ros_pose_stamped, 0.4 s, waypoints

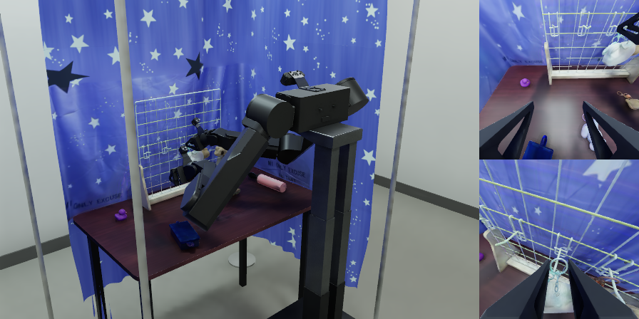R 631 94 257, 89 28 -35, 35 -92 15, 29. L 430 281 208, 89 0 -46, 0 -100 0, 79. Camera -984 1163 881, 72 -61 -34, -65 -76 0
right_pose: {position: {x: 0.6315, y: 0.0945, z: 0.2572}, orientation: {x: -0.798, y: -0.193, z: -0.569, w: 0.041}}
right_gripper: {position: 0.0293}
left_pose: {position: {x: 0.4298, y: 0.2812, z: 0.2077}, orientation: {x: 0.854, y: -0.002, z: 0.520, w: 0.001}}
left_gripper: {position: 0.0790}

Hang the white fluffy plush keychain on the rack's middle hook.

right_pose: {position: {x: 0.6369, y: 0.0977, z: 0.2532}, orientation: {x: -0.797, y: -0.191, z: -0.572, w: 0.048}}
right_gripper: {position: 0.0263}
left_pose: {position: {x: 0.4296, y: 0.2807, z: 0.2079}, orientation: {x: 0.856, y: 0.000, z: 0.517, w: 0.000}}
left_gripper: {position: 0.0803}
